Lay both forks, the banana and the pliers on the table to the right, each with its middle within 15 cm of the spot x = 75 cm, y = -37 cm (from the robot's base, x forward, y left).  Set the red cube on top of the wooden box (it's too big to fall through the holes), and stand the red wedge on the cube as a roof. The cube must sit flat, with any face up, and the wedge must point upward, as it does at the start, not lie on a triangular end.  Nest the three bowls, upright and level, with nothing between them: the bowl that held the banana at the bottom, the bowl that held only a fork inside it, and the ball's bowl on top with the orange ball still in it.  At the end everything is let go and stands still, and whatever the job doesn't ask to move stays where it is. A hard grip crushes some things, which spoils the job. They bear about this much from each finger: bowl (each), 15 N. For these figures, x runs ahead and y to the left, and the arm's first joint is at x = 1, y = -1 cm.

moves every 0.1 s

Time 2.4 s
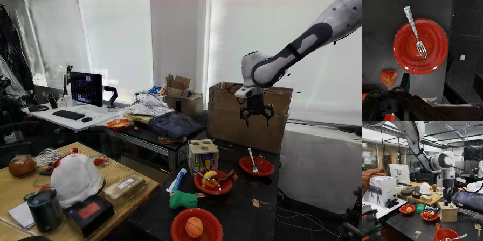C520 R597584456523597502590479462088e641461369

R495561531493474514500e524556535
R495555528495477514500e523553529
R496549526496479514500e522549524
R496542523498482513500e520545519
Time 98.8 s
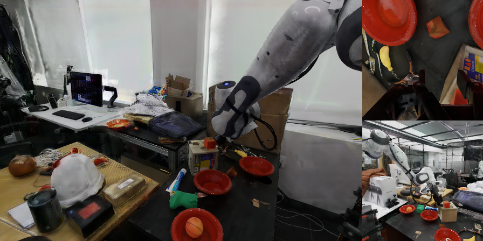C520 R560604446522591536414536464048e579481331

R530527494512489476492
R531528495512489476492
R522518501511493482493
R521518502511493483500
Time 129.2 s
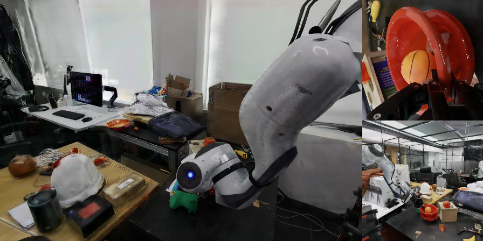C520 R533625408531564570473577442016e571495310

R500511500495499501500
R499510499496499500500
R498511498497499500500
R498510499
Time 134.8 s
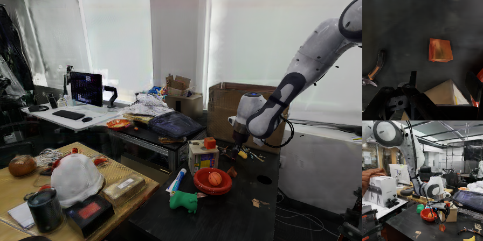C520 R570622449496599517453513413070e621478373

R497505491497499498500
R497504491498499498500
R498504491
R498503493
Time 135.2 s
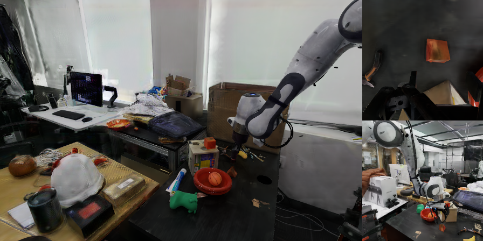C520 R570623448497599516453512412070e621478373

R499502495
R500501497
hold
hold
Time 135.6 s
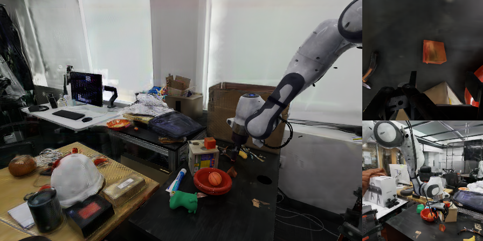C520 R569624447498599514454512412070e621478373

hold
R502499501
R502499501
hold
hold
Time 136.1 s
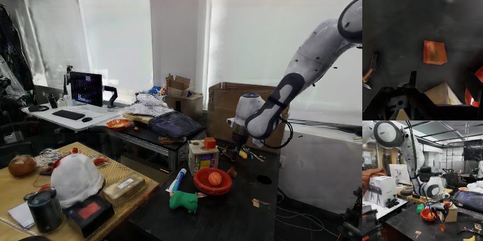C520 R569624447498599515454512412070e621479373

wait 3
R498512504500502500500
R497525508500504500500
R496536509500505500500
R495542508500506500500
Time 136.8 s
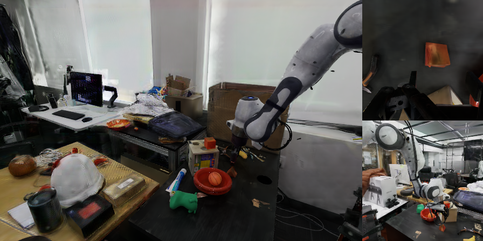C520 R570628448499599515453513413070e619482374

R495541507500505501500
R495535507500504501500
R495528508500503502500
R496523508500503502500
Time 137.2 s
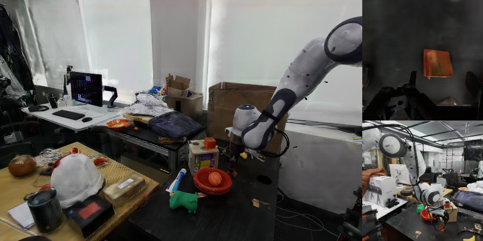C520 R570637448500599514451513414070e618490375

R496519507501502502500
R497515505
R497514504
R497513503
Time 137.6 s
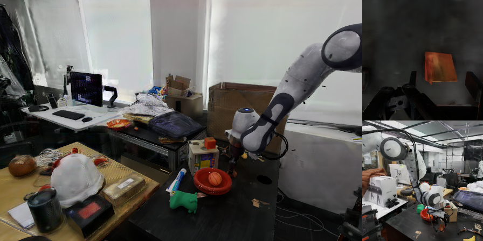C520 R570641449500599514451513414070e617494376

R497514503
R497514503
R496511503
R496509503501502502500
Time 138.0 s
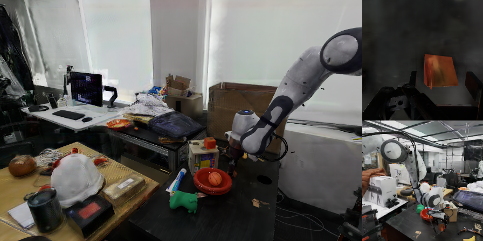C520 R570643449501599514451513414070e617496376

R496507504501502502500
R496505503501502502500
R496505503501502502500
R497505502500502502500
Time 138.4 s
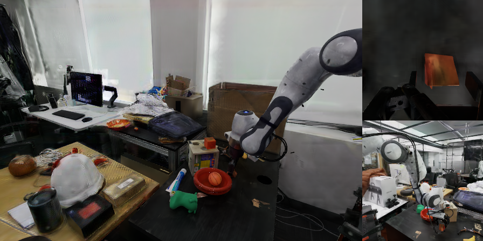C520 R570643449501599514450513414070e617497376

R497505502
R498504502
R498502501
hold
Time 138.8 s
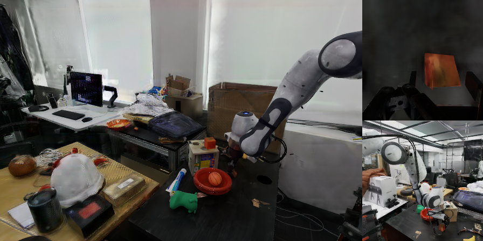C520 R569645450500599515449512415070e617498376

hold
hold
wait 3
R500499499500500501460
R500499499500500501460
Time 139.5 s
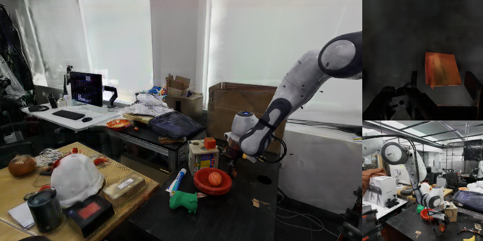C520 R569644450499599515449513415062e617498376

R501499499500500500460
R501500498500500500460
R501500498500500500460
R501500498500500500460
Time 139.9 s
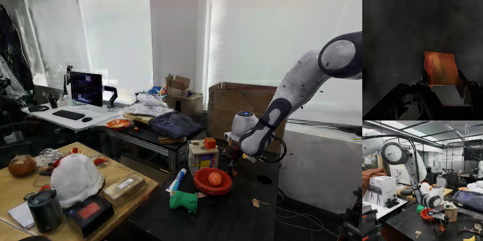C520 R569644450499599515449513415041e617498376

R501500498500500500460
R501500498500500500460
R501500498
R501500498
R501500498
R501500498
R501492498
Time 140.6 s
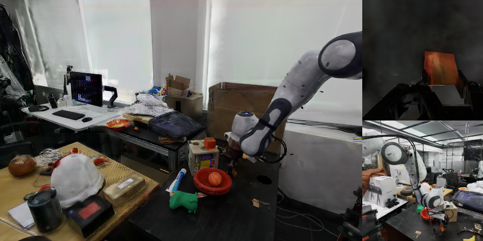C520 R569644450499599515449513415041e617498376

R501483498
R502469498
R501456499
R501442499
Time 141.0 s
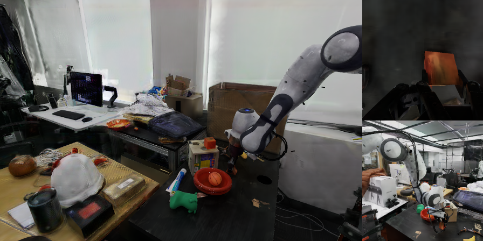C520 R568639450498599516449513415041e617493375

R503434498
R505439496
R507447494497500498490
R507465493497500497490
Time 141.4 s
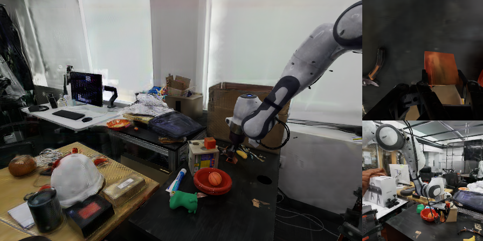C520 R567623451497599517448513415041e620481374

R507480493497500498490
R506491494498499498490
R505496495498499498490
R503496497
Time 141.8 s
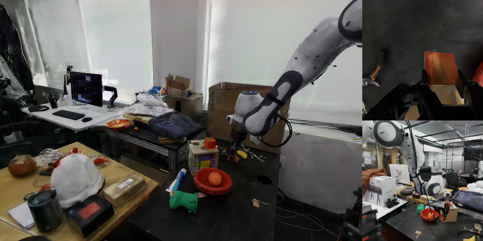C520 R569621450498599516448512415041e621478373

R502494500
R502494501
R501494501
R501496500
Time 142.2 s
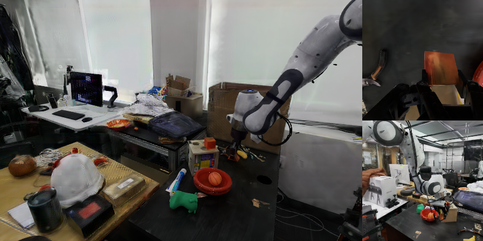C520 R569619450499599515449512415041e621477372

hold
hold
R500502499
R500502499
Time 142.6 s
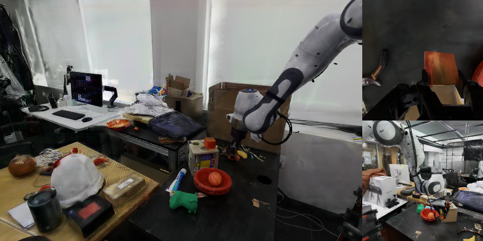C520 R569619450499599515449512415041e621476372

hold
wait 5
R498489502500496500490
R497478502500491500490
R494462504500484500490
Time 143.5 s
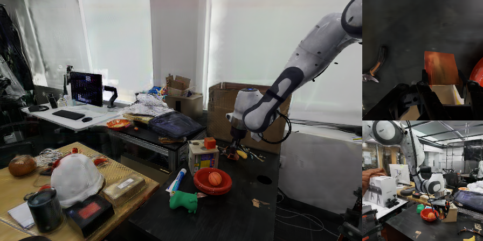C520 R568618450498599515452512413041e621476372

R493450504500480500490
R488442506500477499490
R483439507500475498490
R475445509500474498490
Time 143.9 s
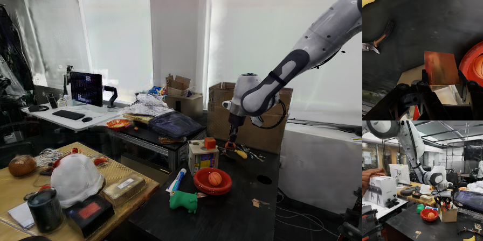C520 R563601452493599513475511404041e627468371

R467452513501474498490
R462466518501476499490
R459478522501478499490
R464489523500482499490
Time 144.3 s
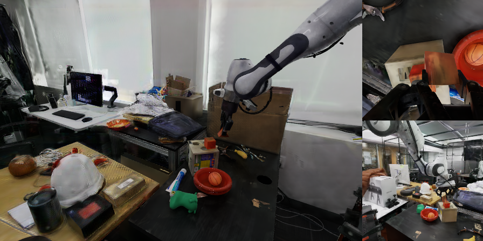C520 R552588454491599512500512401041e627466370

R464500525500483500490
R465508526500484500490
R467512524501486500490
R473519521501492500490
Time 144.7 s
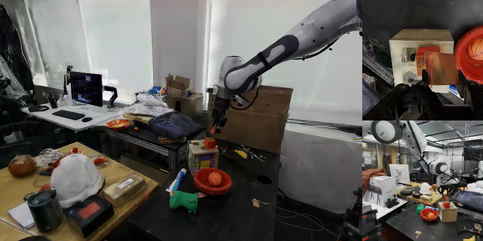C520 R544587458489599509517511402041e625473372

R481522518501496500490
R487523515
R491521514
R493515513
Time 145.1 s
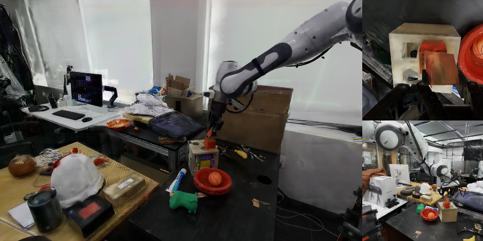C520 R541592459488599508519510402041e623479374

R495513513
R496512512
R497513511
R497515511502500498490
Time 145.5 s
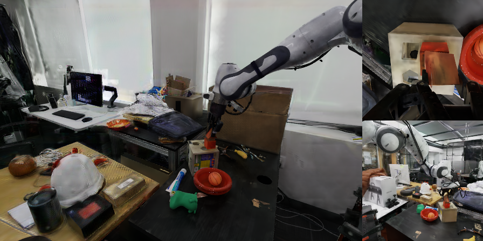C520 R540594460488599508519510402041e622481375

R497513511503500498490
R497511511503501498490
R498508511503501498490
R498506512503501498490
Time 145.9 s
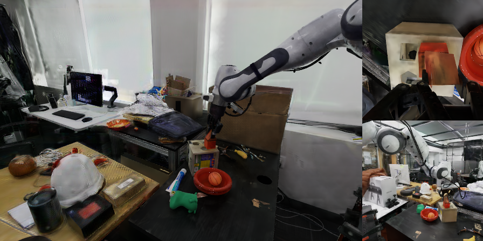C520 R540596459488599507519510402041e622482375

R498506512503501498490
R498506512503501498490
R499506510503501498490
R499504507
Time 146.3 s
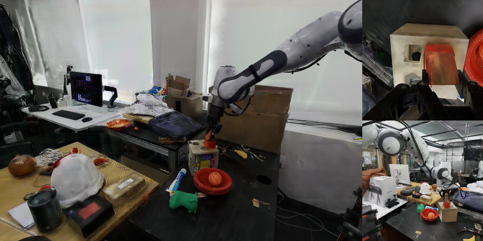C520 R540597461489599509520511403041e621484375

R499502504
R500500502
R501498501
R502498500
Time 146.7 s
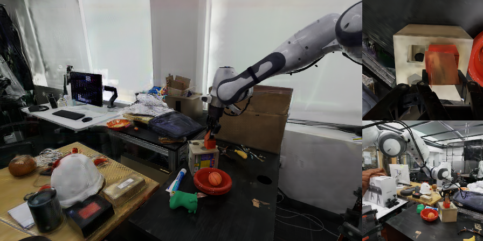C520 R539597462489599511519512403041e620485375

R502499499
R502499498
R501499498
R501499498
R501499498
R501499498
R501499498
R501499498500499500523
R501499498500499500523
